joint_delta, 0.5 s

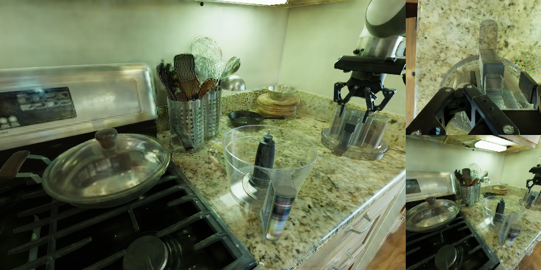R joints -16 3 -2 -135 0 138 60, 476 -156 139, -1 0 -100, 98 21 -1, 56. Camera 199 506 366, 78 -42 -45, -48 -88 -1

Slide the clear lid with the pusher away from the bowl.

R499538501482504557492501
